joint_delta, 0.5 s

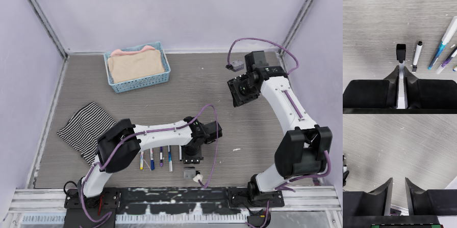R joints 5 89 78 -56 -8 -18, 331 -257 168, 37 18 -91, 43 -90 0, 29. L joints -68 122 92 -59 0 112, 192 -68 41, 1 0 -100, -1 100 0, 8. Camera -159 -9 949, 49 1 -87, 0 -100 -2

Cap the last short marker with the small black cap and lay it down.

R500500500500500500501 L499524469546502498492
